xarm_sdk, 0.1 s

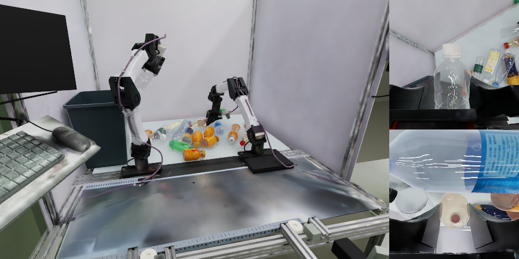R 459 -157 58, 1 17 -98, -99 16 2, 51. L 315 217 448, 92 -7 -38, -25 -86 -44, 52. Camera -994 251 608, 91 -19 -37, -22 -98 -2
right.set_servo_cartesian([458.8, -157.3, 58.4, 178.8, 9.9, -99.6])
right.set_gripper_position(502)
left.set_servo_cartesian([315.0, 217.0, 448.2, -131.3, -54.3, -59.2])
left.set_gripper_position(515)

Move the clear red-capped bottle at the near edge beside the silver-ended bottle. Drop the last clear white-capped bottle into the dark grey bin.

right.set_servo_cartesian([459.0, -158.8, 35.2, 179.3, 9.4, -100.0])
right.set_gripper_position(110)
left.set_servo_cartesian([314.1, 256.0, 449.3, -127.9, -50.9, -58.7])
left.set_gripper_position(119)
